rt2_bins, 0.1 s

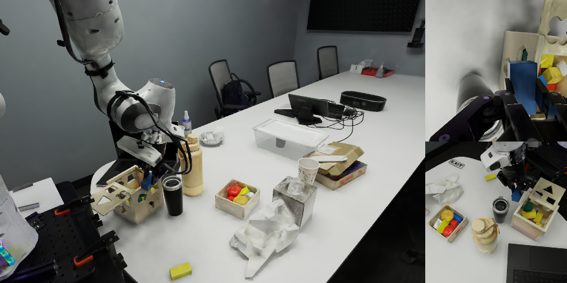R 402 50 183, -14 21 -97, -37 90 25, 30. Camera 116 -632 675, 57 69 -45, 76 -65 -2

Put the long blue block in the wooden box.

0 129 136 130 132 128 124 254
